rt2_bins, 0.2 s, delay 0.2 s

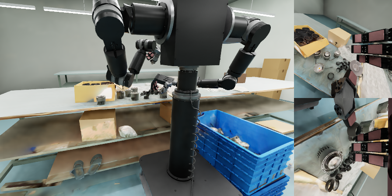R 455 10 89, -7 90 -42, 99 12 8, 38, tips -25 92 161, -29 141 168, -39 149 133, -35 169 107. L 513 38 358, 7 -58 -81, -98 9 -15, 34, tips -21 -98 158, -24 -148 163, -39 -150 124, -39 -169 98. Camera -733 517 389, 91 -32 -28, -33 -94 0

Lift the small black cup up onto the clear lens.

0 129 122 152 168 159 133 174 128 128 128 128 128 128 128 128 128 128 128 128 128 128 128 128 128 128 186 128 128 128 128 128 128 128 128 128 128 128 128
